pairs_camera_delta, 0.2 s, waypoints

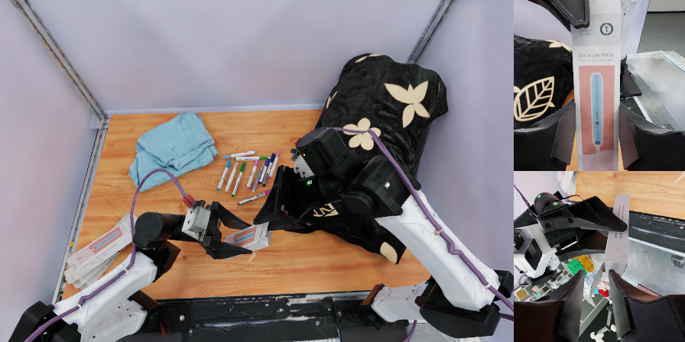R 18 100 574, -69 29 66, 71 45 55, 28. L -18 153 635, 98 5 -19, -14 85 -51, 48. Camera 902, 1 -49 -87

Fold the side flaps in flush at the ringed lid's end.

R: position x=-1 y=+2 z=-1 rotation rx=-0.1 ry=-0.1 rz=-0.1 grip=-1 | L: position x=+0 y=+0 z=+0 rotation rx=+0.0 ry=+0.0 rz=-0.1 grip=-11
